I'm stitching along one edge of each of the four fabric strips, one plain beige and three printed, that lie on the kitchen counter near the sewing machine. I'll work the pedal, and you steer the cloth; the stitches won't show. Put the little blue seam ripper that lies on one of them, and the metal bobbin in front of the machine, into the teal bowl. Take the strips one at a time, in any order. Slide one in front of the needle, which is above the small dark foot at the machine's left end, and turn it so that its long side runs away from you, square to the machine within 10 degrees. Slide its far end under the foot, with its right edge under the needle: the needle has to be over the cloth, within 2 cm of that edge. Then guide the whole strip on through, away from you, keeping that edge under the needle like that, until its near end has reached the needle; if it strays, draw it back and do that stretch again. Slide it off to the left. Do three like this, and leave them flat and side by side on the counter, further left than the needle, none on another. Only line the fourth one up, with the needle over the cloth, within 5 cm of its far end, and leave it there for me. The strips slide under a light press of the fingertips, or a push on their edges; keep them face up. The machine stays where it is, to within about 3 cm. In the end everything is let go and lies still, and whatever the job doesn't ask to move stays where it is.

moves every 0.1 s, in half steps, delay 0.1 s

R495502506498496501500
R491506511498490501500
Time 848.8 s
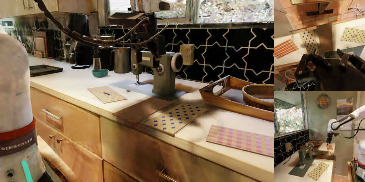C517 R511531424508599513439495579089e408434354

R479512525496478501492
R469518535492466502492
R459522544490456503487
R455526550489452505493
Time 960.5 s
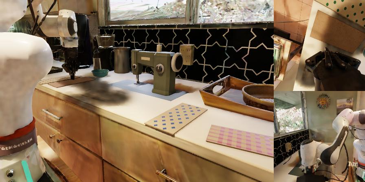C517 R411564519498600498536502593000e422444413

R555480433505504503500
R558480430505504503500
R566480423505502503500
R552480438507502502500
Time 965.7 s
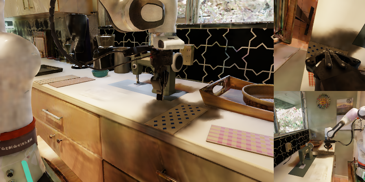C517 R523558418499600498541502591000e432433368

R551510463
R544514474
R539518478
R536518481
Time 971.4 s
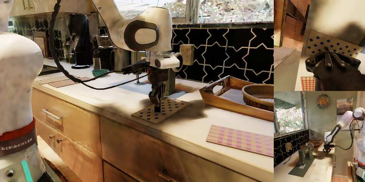C517 R520572426502600503538497592000e438434378

R421528543492500502500
R410530548492500502500e489498512
R399530560492500502500
R404532555492500502500
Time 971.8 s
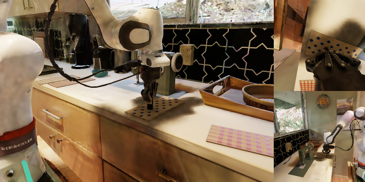C517 R513572433502600503538497593000e436434377

R414530541492500502500
R421528535492500502500
R423528534492500502500
R421532535492498502500
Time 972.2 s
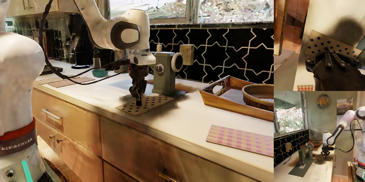C517 R502572442501600503537497593000e434433377

R421532535492498502500
R421530535492498502500
R421530535492500502500
R421532535492500500500
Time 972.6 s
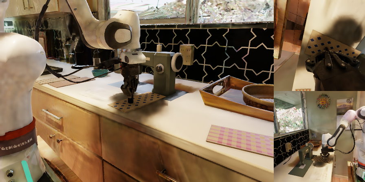C517 R494572450501600503535496593000e432433377

R420534533492500500500
R420536533492500500500
R420540533492500500500
R423534534492500500500
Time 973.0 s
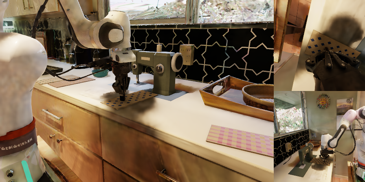C517 R484572457501600503535496594000e431433378

R423538534492498502500
R419542542490500503500e501508550
R406544554490500501500
R412546554490500501500
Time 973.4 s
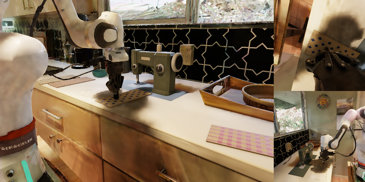C517 R476572462501600504533496594000e430433379

R425548550490500503500
R422552560490502503500e506516580
R410554574490502503500
R415558570490502503500e505520592
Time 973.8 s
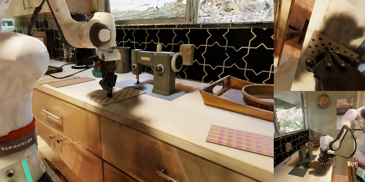C517 R469572467501600504531496595000e429433381

R417560576490502503500
R434556558490502503500
R436562557490504503500e508522594
R432560565490502503500
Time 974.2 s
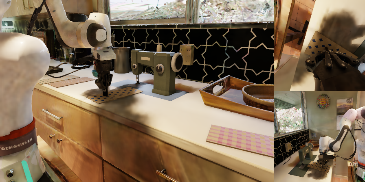C517 R463572473502600504531496595000e428433384

R444560551490502503500e506522588
R453562544490504503500
R462560533489504504500
R467558523489504504500
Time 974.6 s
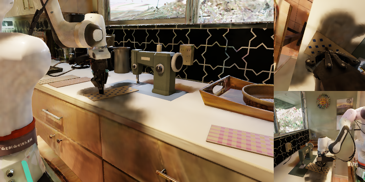C517 R458572480502600505530495595000e428434388

R468554518489504504500
R467552516489504504500
R469550514489504504500
R471550509489502504500
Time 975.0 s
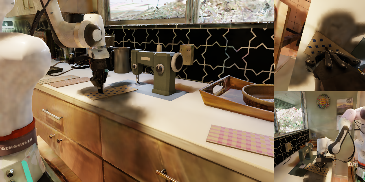C517 R456572482502600505530495595000e428434389

R475548506487502504500
R476548503487504504500
R477546501487504504500
R500500500500500500500
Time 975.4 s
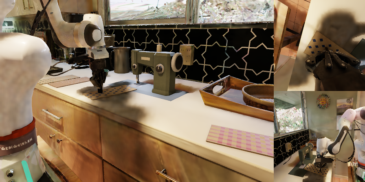C517 R456572483502600505530495595000e428435390

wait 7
R500488500
R500474500
R504452501498510501500
R508434500494518502500
R514436498491532505500
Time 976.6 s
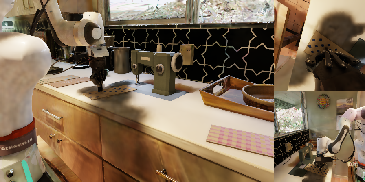C517 R456569484502600506531494595000e428434388

R519442500489544505500
R519466500489546505500
R517490501489544505500
R509508501491530505500
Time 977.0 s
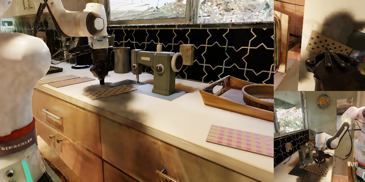C517 R459561483501600504548496588000e427433384

R503518503490520503500
R500524506490512503500
R500526506492508502500
R500524508494508502500
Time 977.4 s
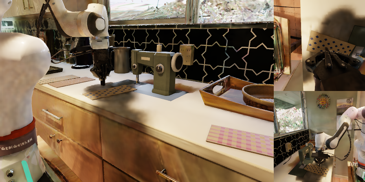C517 R460563482501600502555498584000e427433385

R502516512494506502500
R502512514496506501500
R503508516496506501500
R502506514498506501500
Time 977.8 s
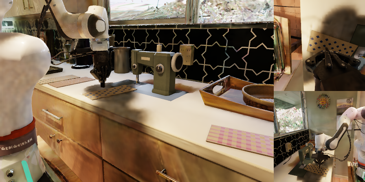C517 R459564482500600501555499583000e428434386

R502506514498506501500
R502506514498506501500
R502506512
R499506511
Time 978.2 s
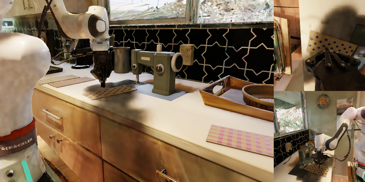C517 R460565483500600501557499582000e428434387

R499504504
hold
hold
R499496496
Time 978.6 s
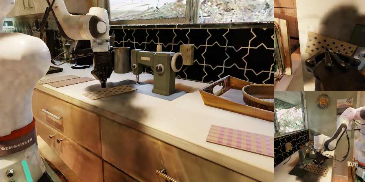C517 R460566484500600500558500582000e428434389

R499496496
R498496494
R498496494
R499496496
R499496496
R499496498
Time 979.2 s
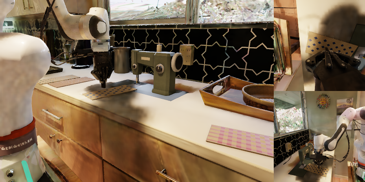C517 R460566484500600500558500582000e428434389

R499496498
R499496498
R499496498
hold
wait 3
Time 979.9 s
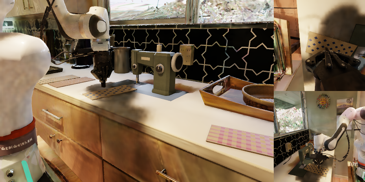C517 R460565484500600500558500582000e428434389

hold
R499516498
R499534498
R499548498
R501560502
R503560510
R504558511
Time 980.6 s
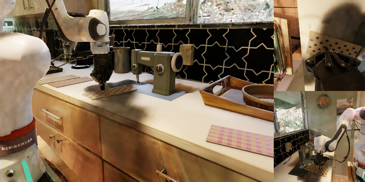C517 R459569482500600498558502582000e429435390

R504548513
R504540513
R504536513
R504536511
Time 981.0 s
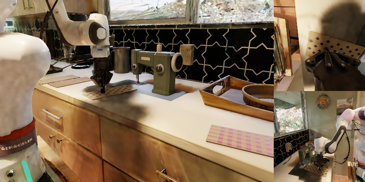C517 R459572482500600498558502581000e429435393

R498538507502494499500
R490540503502492499500
R480540498502488499500
R472540492502486499500
R467540489502484499500
R464538486502486499500
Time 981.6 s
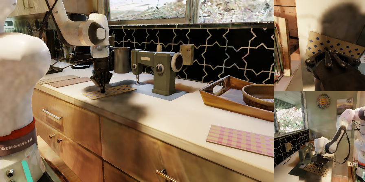C517 R459572483500600499556501583000e429435392

R463538488500484500500
R464540490498482501500
R463540495498480501500
R465538494498480501500
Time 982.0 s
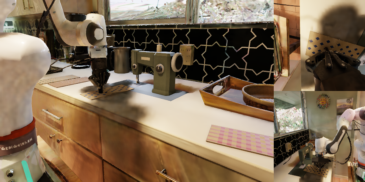C517 R456572483500600500552500586000e428435392

R470536497498480501500
R474536497498478501500
R480536496498482501500
R482536495498488501500
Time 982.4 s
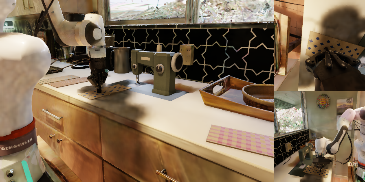C517 R454572483500600500545500589000e428435392

R484536495498492501500
R484538495498492501500
R500500500500500500500
hold
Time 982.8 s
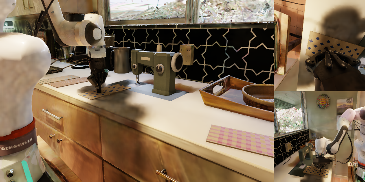C517 R454572483500600500544500590000e428435392

hold
hold
hold
hold
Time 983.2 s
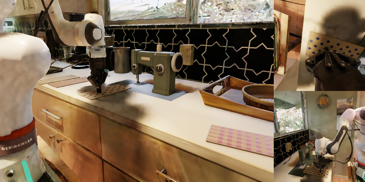C517 R454572483500600500544500590000e428435392

hold
hold
hold
hold
R500508500
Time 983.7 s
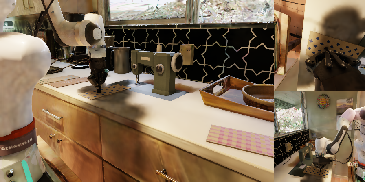C517 R454572483500600500544500590000e428435392

R500516500
R503516503496500493500
R506516506493500485500
R510514514485500473500
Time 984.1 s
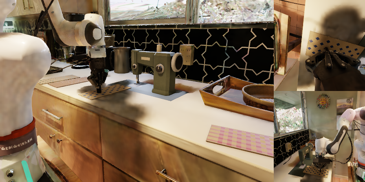C517 R454572483501600500544500590000e428435392

R516512518481498466500
R520512525480498462500
R522512531480498462500
R520512530487498471500
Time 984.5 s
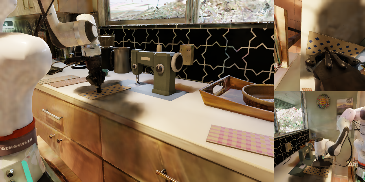C517 R455572483515598492544501590000e427436394

R520512531487498471500
R522512531486498469500
R520512530487498472500
R514512533487498472500
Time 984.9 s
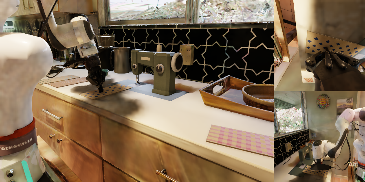C517 R457572485529595485545501589000e426437399

R514512533487496472500
R513512529492496480500
R510512526494496487500
R510512524498496492500
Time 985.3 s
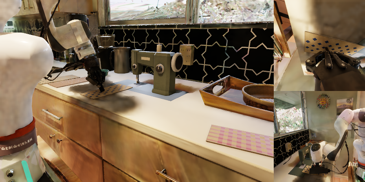C517 R458571486538590479545501589000e425439404

R508512520498496494500
R508512519500496494500
R505512517500496494500
R505512515
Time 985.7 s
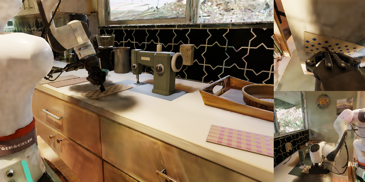C517 R459571488540589479545501589000e425440405

R501512510
R500512508
R500512506
R499512504
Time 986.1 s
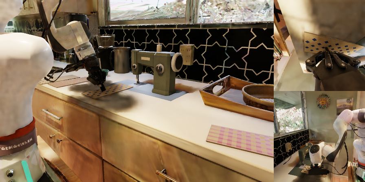C517 R459571489542588479544500590000e425440406

R499512504
R499512502
R504512501
R508512500499500498500
R515512500
R518512497499500496500
R516512497
R513512496
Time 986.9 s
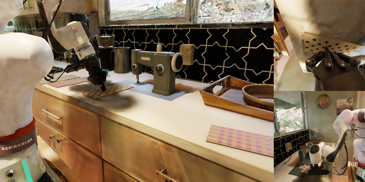C517 R460571489543588479544500590000e425441407

R511512495
R511512495
R511512495
R511512495
R511512495
R511512495
R515512502
R522512510
R532512522
R539512532
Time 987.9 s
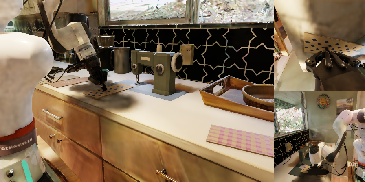C517 R461571490544588479545499590000e425441408

R546512540
R548512548
R551512549
R551512551497496503500
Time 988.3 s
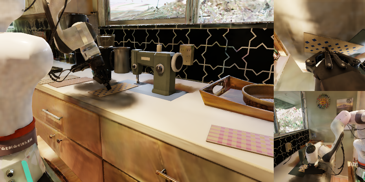C517 R467571495544587479546498589000e427443411

R549512550497496503500
R547514550497496503500
R545514551497496505500
R545514551495496506500
